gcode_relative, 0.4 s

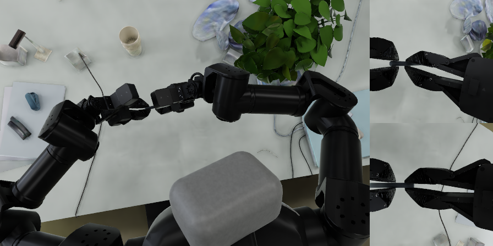R 396 101 175, 9 58 -81, 98 10 18, 9. L 391 135 185, 12 -58 -81, -98 -21 0, 9. Camera 156 48 1130, 17 -3 -98, -18 -98 0

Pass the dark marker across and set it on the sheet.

T1 G91 G1 X0.3 Y-0.5 Z-0.2 A0.0 B0.0 C0.0 S20.5
T2 G91 G1 X0.3 Y-0.5 Z-0.3 A0.0 B0.0 C0.0 S0.0
